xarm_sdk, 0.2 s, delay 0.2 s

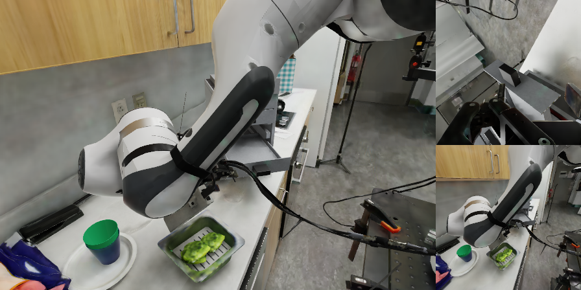R 521 112 176, -25 -84 -48, 63 24 -74, 73. Camera 241 512 545, 53 -70 -47, -80 -59 -3
arm.set_servo_cartesian([520.6, 112.5, 176.4, -123.2, 28.0, 146.3])
arm.set_gripper_position(697)

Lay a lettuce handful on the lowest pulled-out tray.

arm.set_servo_cartesian([519.6, 156.3, 167.1, -145.0, 28.6, 120.6])
